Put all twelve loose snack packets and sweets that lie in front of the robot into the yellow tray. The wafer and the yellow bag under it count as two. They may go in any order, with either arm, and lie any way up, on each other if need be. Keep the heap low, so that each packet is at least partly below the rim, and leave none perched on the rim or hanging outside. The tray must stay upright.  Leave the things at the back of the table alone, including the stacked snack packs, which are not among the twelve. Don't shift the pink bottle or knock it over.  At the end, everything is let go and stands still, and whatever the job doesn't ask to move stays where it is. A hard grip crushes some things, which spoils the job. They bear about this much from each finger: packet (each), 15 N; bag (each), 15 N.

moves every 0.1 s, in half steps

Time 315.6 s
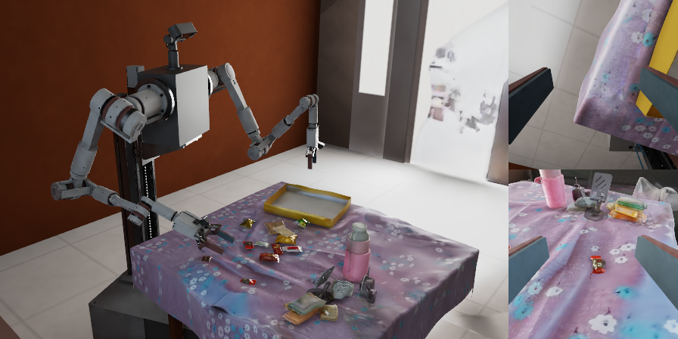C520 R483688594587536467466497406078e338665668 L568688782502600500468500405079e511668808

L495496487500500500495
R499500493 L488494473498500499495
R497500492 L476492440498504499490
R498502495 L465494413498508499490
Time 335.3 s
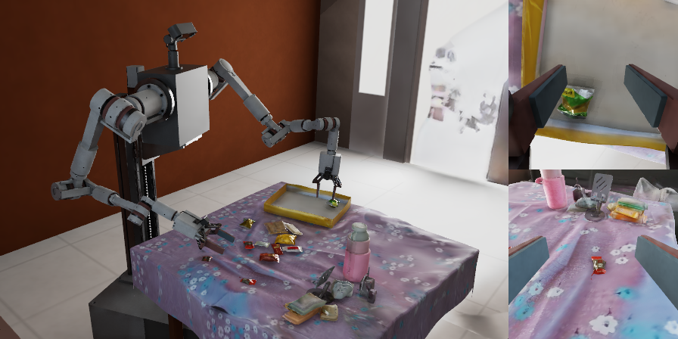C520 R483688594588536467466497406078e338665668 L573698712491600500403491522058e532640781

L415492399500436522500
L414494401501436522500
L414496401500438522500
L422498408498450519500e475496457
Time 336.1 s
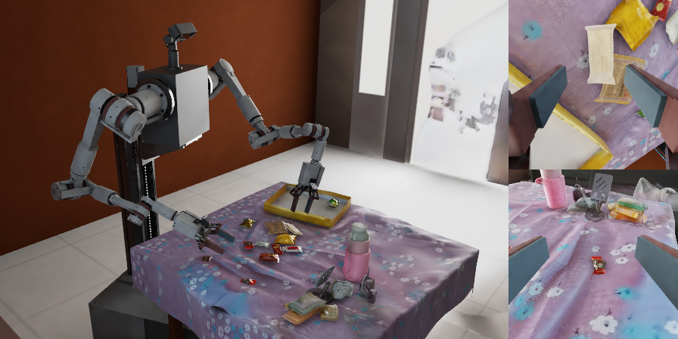C520 R483688594588536467466497406078e338665668 L544697678473595488414470459058e520639760

L481514483e516492509
L492508494e521492518
L503502503
hold
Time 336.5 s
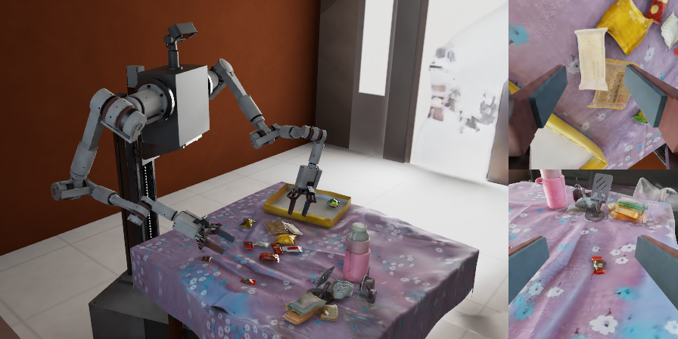C520 R483688594588536467466497406078e338665668 L542699676472595488414470459058e521638760

hold
hold
L501512498501498503495
L501524494501498507495
L496540490506500511495
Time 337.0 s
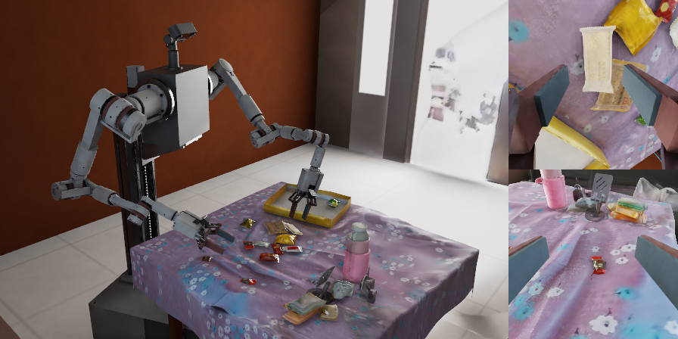C520 R483688594588536467466497406078e338665668 L542704676469595490415468458054e522636759

L492548488509500515495e512436462
L489542491505500509495e511456479
L494532498502500501495
L492524499
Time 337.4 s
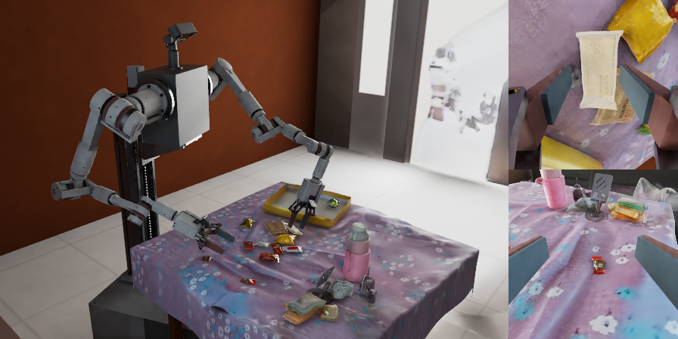C520 R483688594588536467466497406078e338665668 L540712674464593492417464457048e522629754

L495516502
L496506498
Le507496505
Le508496506
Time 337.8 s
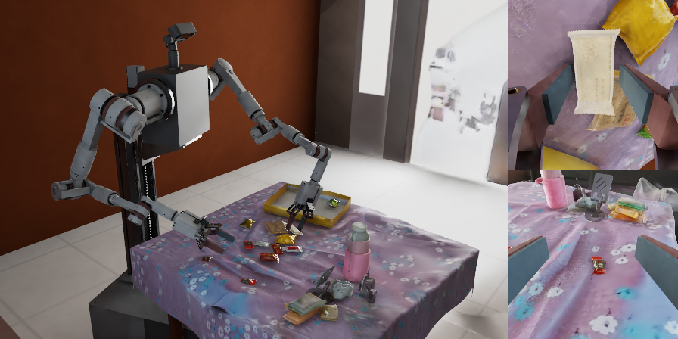C520 R483688594588536467466497406078e338665668 L538713673464593491417464458048e522629754

hold
hold
hold
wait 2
L500500500500500500495
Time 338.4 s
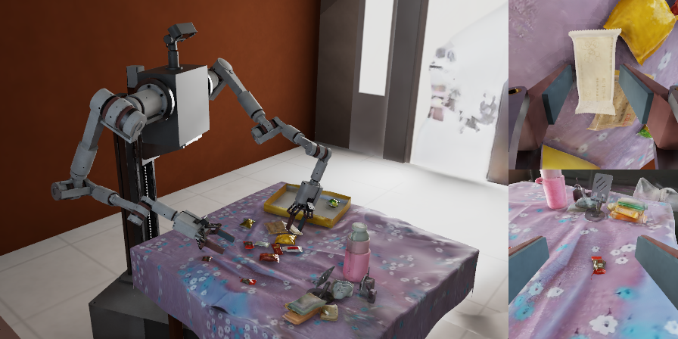C520 R483688594588536467466497406078e338665668 L539713673464593492417464457047e523629754

L500500500500500500495
L500500500500500500495
L502500501500500500495
L502500501500500500495
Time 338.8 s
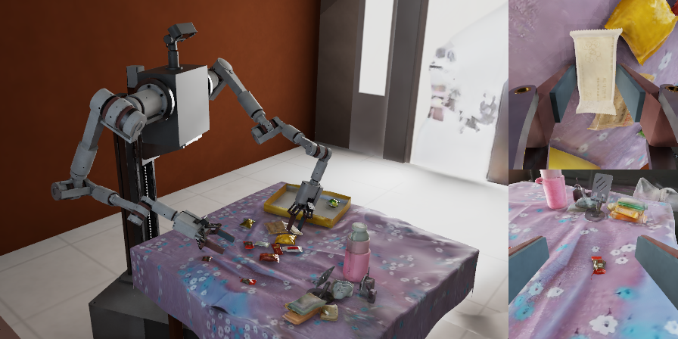C520 R483688594588536467466497406078e338665668 L539713674464593492417464457040e523629754

L500500500500500500495
L500500500500500500495
L500500500500500500495
L500500500500500500495
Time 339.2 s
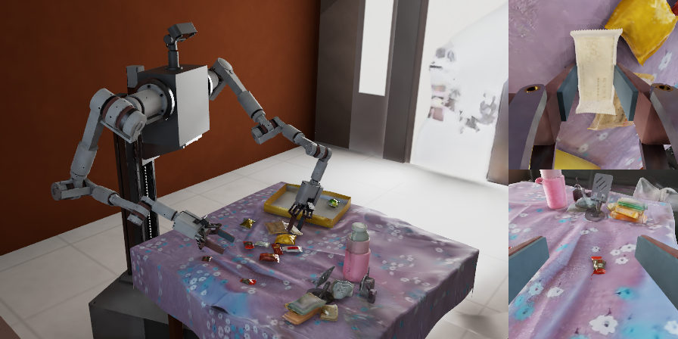C520 R483688594588536467466497406078e338665668 L539713674464593492417464457034e523629754

L500500500500500500495
L500500500500500500495
hold
hold
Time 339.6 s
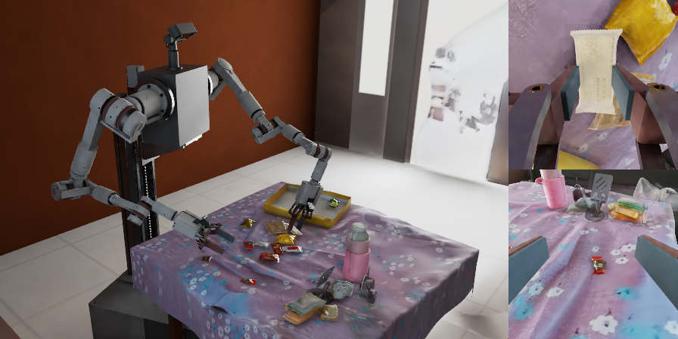C520 R483688594588536467466497406078e338665668 L539713674464593492417464457031e523629754

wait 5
L506486502500500500495
L512470503500500500507
L530448521500500496500
L544432540501502492500
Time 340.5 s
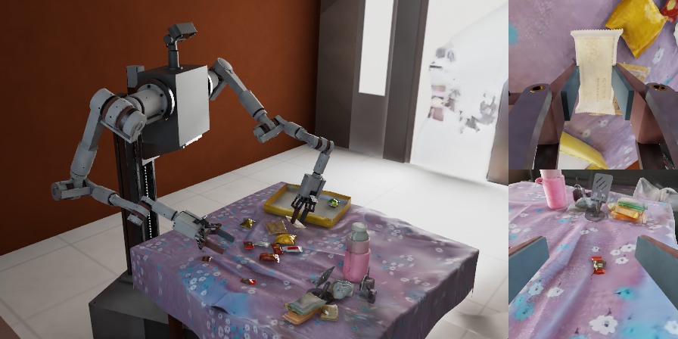C520 R483688594588536467466497406078e338665668 L543705677466594492416466457031e526629759

L559448577502508486500e553508581
L566462606502510479500e555522606
L568482627505512474500
L563498627505512474500
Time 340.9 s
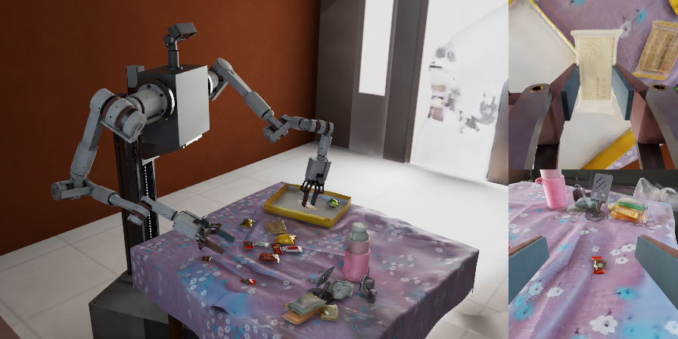C520 R483688594588536467466497406078e338665668 L556697698480598496409480464031e535633779

L557506626505512474500
L556510624504512476500
L549524610504510480500e494542591
L541536593504506484500e482546573
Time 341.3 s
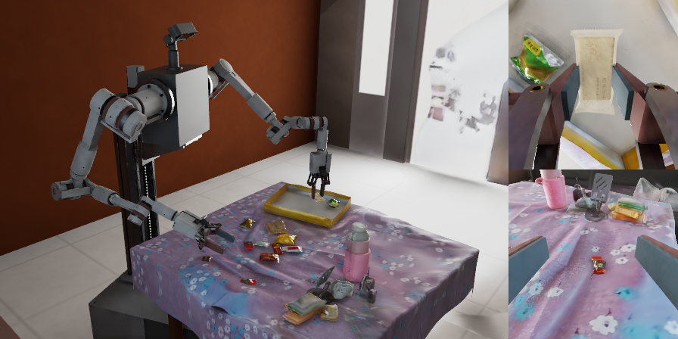C520 R483688594588536467466497406078e338665668 L568700723497600500404498471031e538640800

L520550556501504492500
L510554533
L503542514
L500530504e484522497
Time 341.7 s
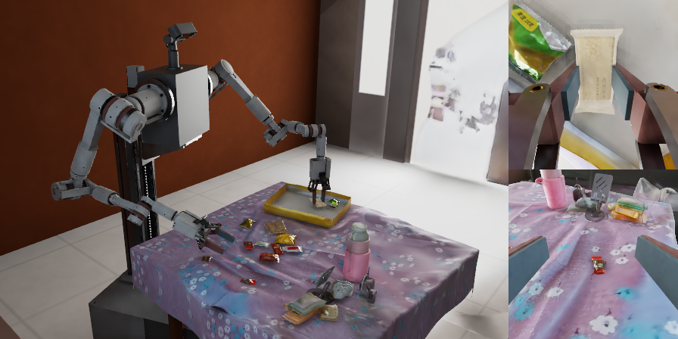C520 R483688594588536467466497406078e338665668 L570709729500600500404500473031e535645806

L500514500e487516495
L496504498
hold
hold
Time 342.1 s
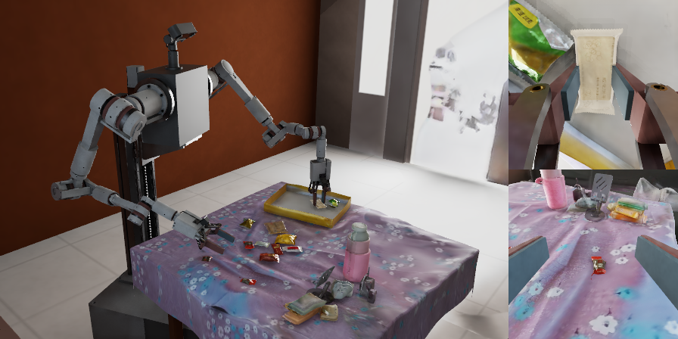C520 R483688594588536467466497406078e338665668 L571711729501600501404501473031e534647806

L500498500501500498540
L500496500501500498540
L500482500500500500536
L500470500500500500517
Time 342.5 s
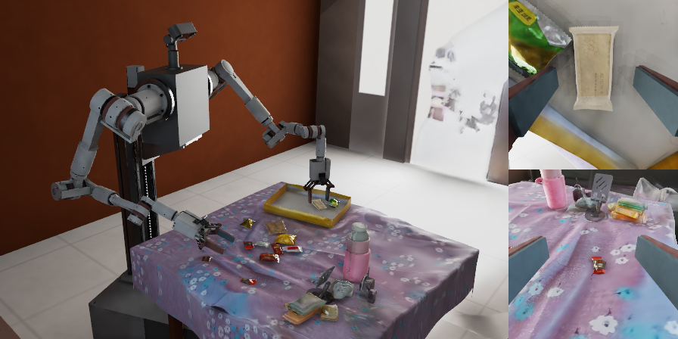C520 R483688594588536467466497406078e338665668 L570709730500600501404501473074e534647805

L484452480500502500506
L465440464
L439454433498506499500e483508437
L417474413498508499500e467520419
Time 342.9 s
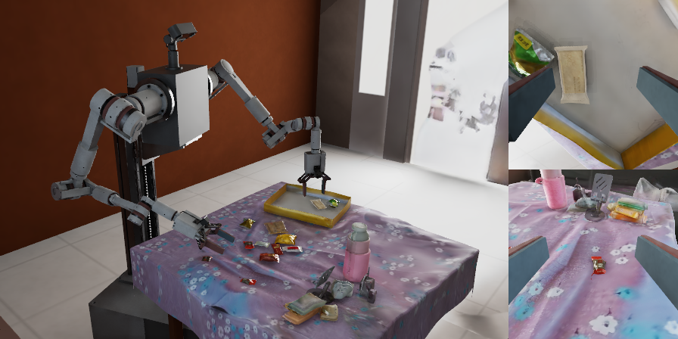C520 R483688594588536467466497406078e338665668 L561699720501600501403501475077e533646796

L403490400498508499500
L408498404500510500500
L404502405500510500500
L405502406500510500500e445514409
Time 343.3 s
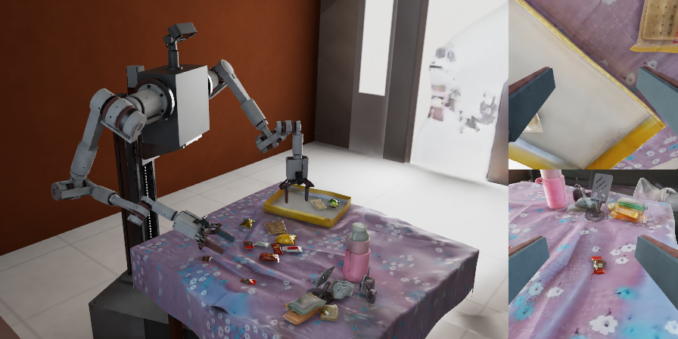C520 R483688594588536467466497406078e338665668 L541698699501600501402501481077e525648779

L411506412500510500500e441514414
L416506417499506502500
L434508435
L449508450500504500500
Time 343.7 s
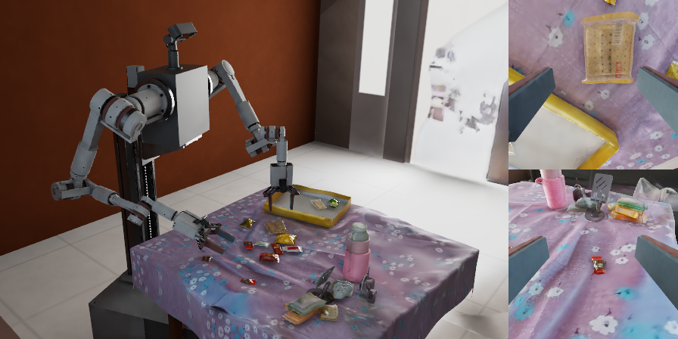C520 R483688594588536467466497406078e338665668 L526700684500600501401500485077e516649765

L468512469
L485514485
L494508493e483508493
Le489508495
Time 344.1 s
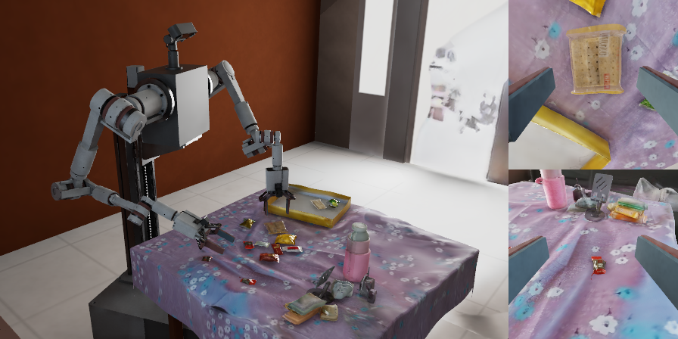C520 R483688594588536467466497406078e338665668 L523702681501600501401501486077e513650762

hold
hold
hold
L499512502501498498500
L498526504
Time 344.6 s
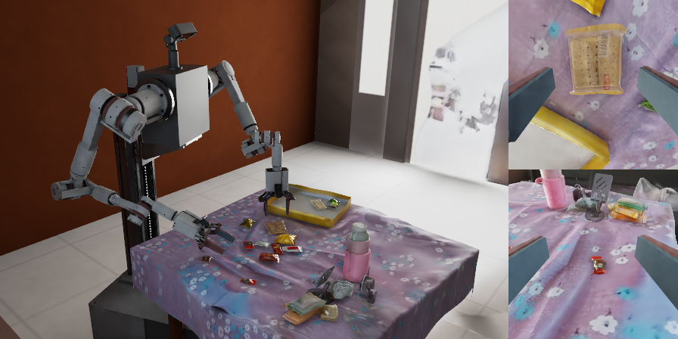C520 R483688594588536467466497406078e338665668 L522703681501600501401501486077e512651762

L497544503500496500500
L497556503
L498552506
L498540504e476522505
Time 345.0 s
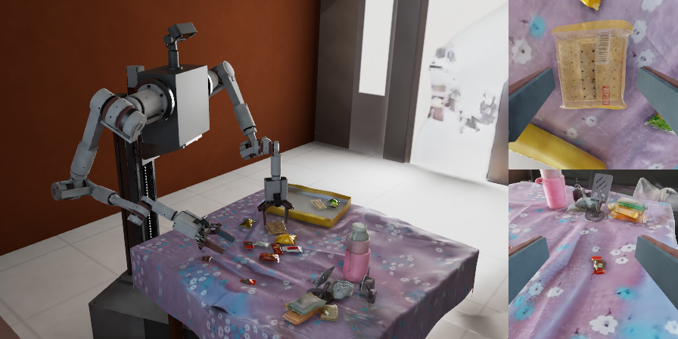C520 R483688594588536467466497406078e338665668 L522714681501600500401501484077e510654764

L501526503e476518501
L497518501
L498508499
hold
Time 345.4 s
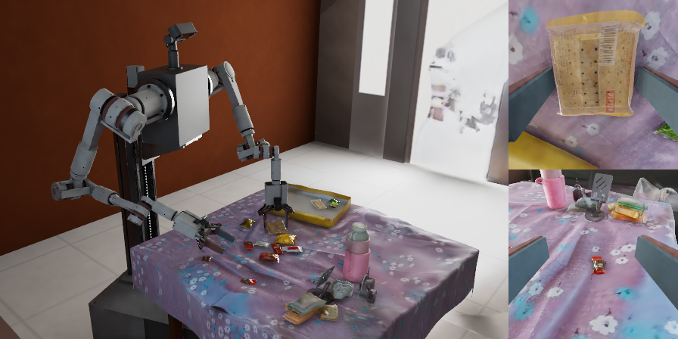C520 R483688594588536467466497406078e338665668 L522717682501600501401501484077e507656764

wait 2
L500500500500500500495
L500500500500500500495
L500500500500500500495
L500500500500500500495
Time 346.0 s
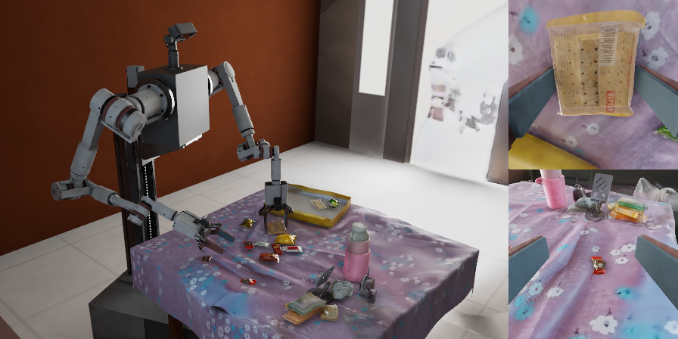C520 R483688594588536467466497406078e338665668 L522717682501600501401501484072e507656764

L500500500500500500495
L500500500500500500495
L500500500500500500495
L500500500500500500495
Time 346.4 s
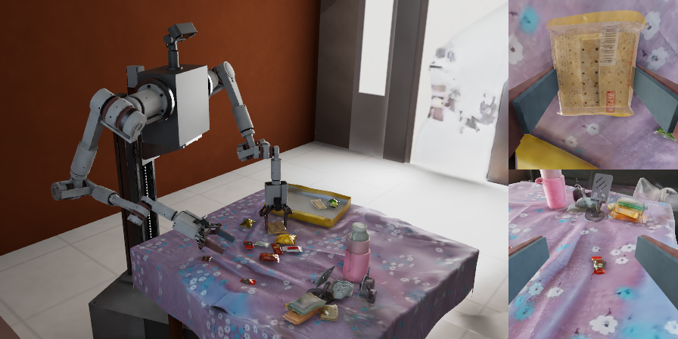C520 R483688594588536467466497406078e338665668 L522717682501600501401501484067e507656764

L500500500500500500495
L500500500500500500495
L500500500500500500495
L500500500500500500495
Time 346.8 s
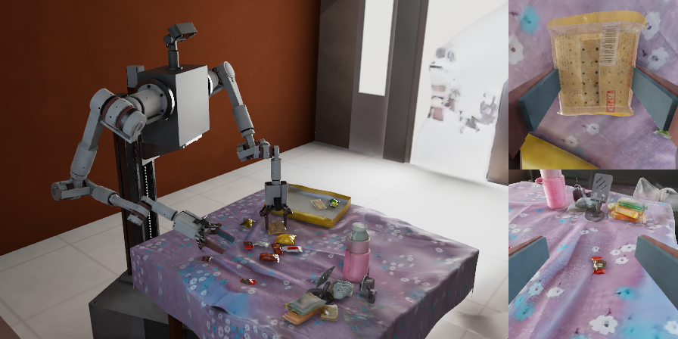C520 R483688594588536467466497406078e338665668 L522717682501600501401501484064e507656764

L500500500500500500508
hold
hold
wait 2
L500486500
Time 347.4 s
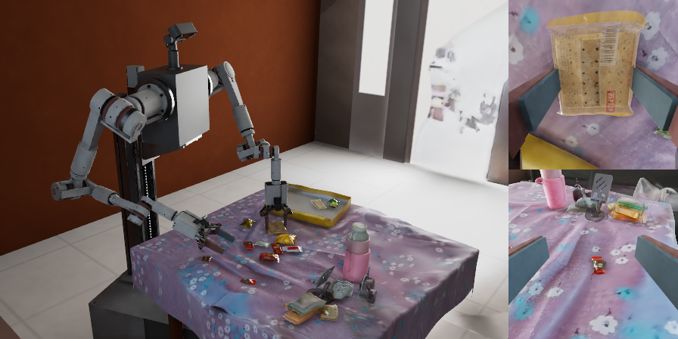C520 R483688594588536467466497406078e338665668 L522717682501600501401501484064e507656764

L500470500
L503444512500494500500
L510422524500488500500
L524430560498474499500
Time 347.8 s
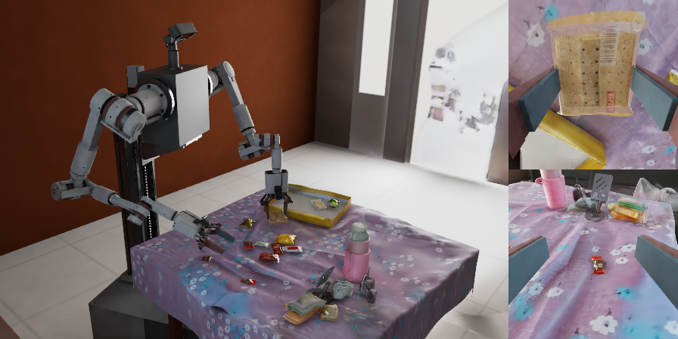C520 R483688594588536467466497406078e338665668 L523704686501600501403501477064e509656765

L537446596498464499500
L541470613498456499500
L543488618500450500500
L544496623500448500500
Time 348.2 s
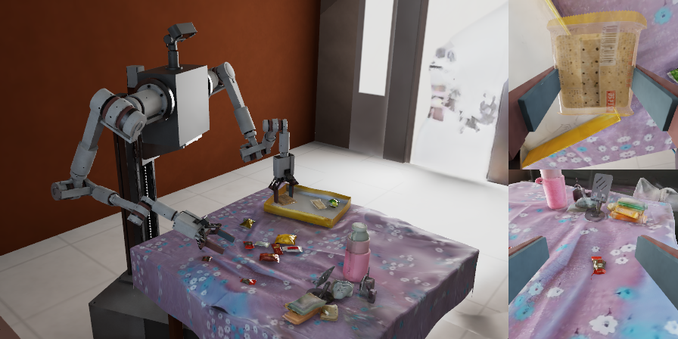C520 R483688594588536467466497406078e338665668 L532697710501600500416501445064e510663779

L542498620500446500500
L542508622500450500500e495532585
L541514617500454500500e493528584
L535526602500464500500
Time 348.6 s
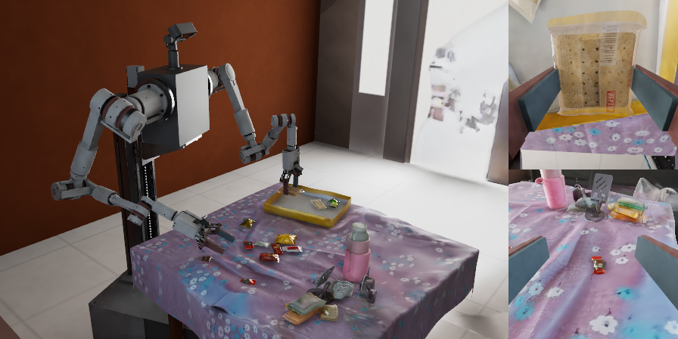C520 R483688594588536467466497406078e338665668 L541699734501600500441501419064e507669795

L527538581500474500500
L516550550500484500500
L507554525500490500500
L500542511
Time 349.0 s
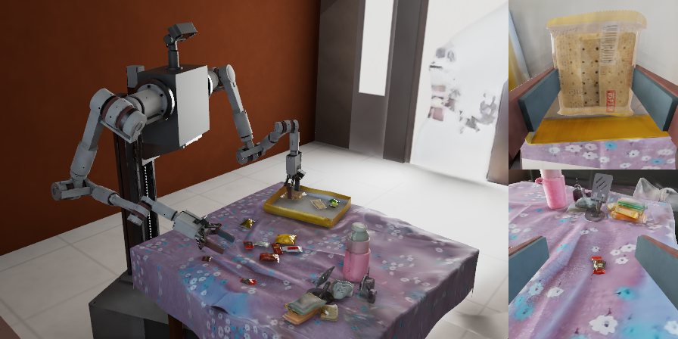C520 R483688594588536467466497406078e338665668 L544709743501600500450500413064e503673805

L498528504
L500512500
hold
hold
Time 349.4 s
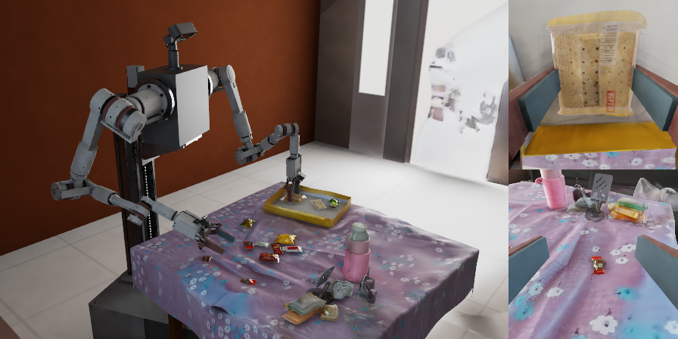C520 R483688594588536467466497406078e338665668 L544711744501600500451500413064e502674806

hold
L500498500500500500514
L499496502500500500513
L500482500500500500510
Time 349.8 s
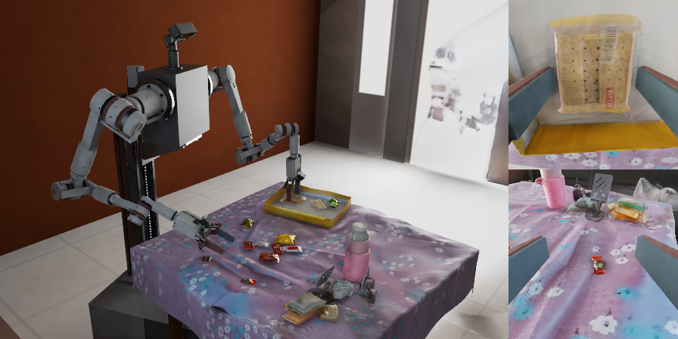C520 R483688594588536467466497406078e338665668 L544711744501600501451501413076e503674806

L500470500
L488450482500508500500
L475434468500516500500
L448448439498538499500
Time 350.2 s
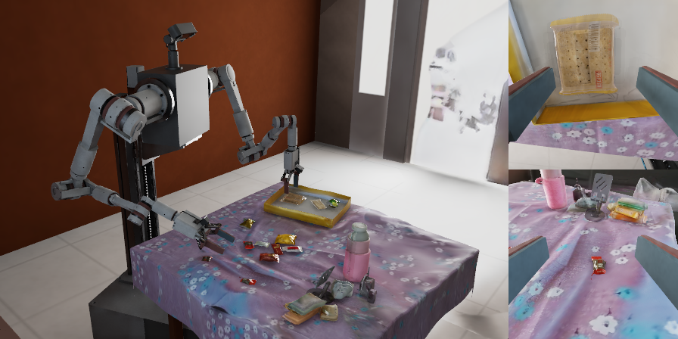C520 R483688594588536467466497406078e338665668 L540700740501600501443502418076e506671800

L425464412498558499500
L421482410500566500500
L422492413500570500500
L424498418500572500500
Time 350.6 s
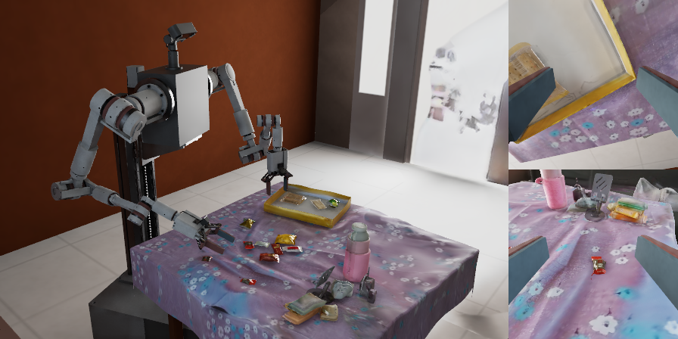C520 R483688594588536467466497406078e338665668 L523697721501600501410501457076e508668789

L428498419500572500500
L427498417500570500500e491482435
L423498415500570500500e481484427
L422502417500560500500
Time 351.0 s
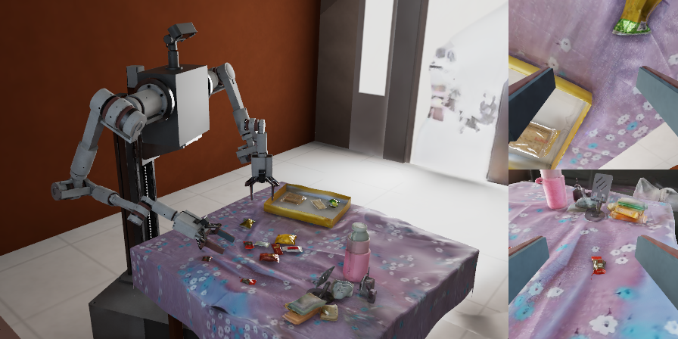C520 R483688594588536467466497406078e338665668 L507698704501600501400501508076e506664776

L429502422500548500500
L442504436500532500500
L453506447500520500500e460496451
L470510468500508500500e459508469
